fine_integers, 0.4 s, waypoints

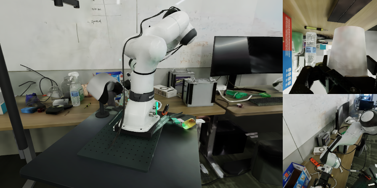R 309 351 135, -46 79 -39, -86 -51 -2, 80. Camera -705 -222 525, 90 29 -33, 31 -95 0
30872,35073,13486,-19500,10985,12761,8022

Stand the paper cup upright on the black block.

29741,36850,13021,-20088,10728,13089,8032
